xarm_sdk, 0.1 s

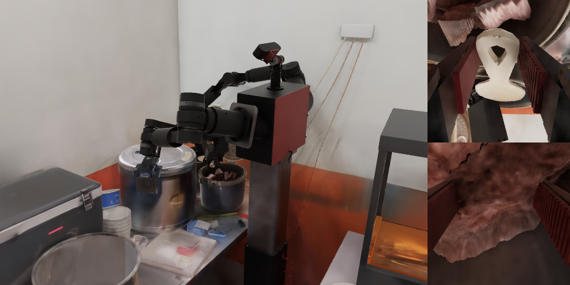R 506 -338 100, -22 -24 -95, 33 -93 16, 59. L 338 -116 234, 50 -44 -74, 58 81 -10, 32. Camera -763 1386 1045, 55 -76 -34, -81 -59 0
right.set_servo_cartesian([505.9, -337.8, 99.8, 170.5, 16.5, 17.1])
right.set_gripper_position(583)
left.set_servo_cartesian([338.0, -115.7, 233.8, -172.3, 41.3, 149.7])
left.set_gripper_position(316)

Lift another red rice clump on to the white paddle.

right.set_servo_cartesian([505.6, -338.0, 99.0, 171.2, 16.3, 17.1])
right.set_gripper_position(602)
left.set_servo_cartesian([340.1, -116.3, 232.8, -172.1, 41.6, 150.2])
left.set_gripper_position(0)
